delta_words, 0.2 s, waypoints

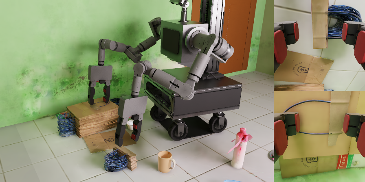R -292 801 1957, -10 99 -5, -83 -11 -55, 106. L -58 839 1441, -16 99 -1, -76 -13 -64, 106. Camera 994, 0 34 94, 100 0 0

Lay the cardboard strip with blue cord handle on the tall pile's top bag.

R right 0 tipaway 0 L right 0
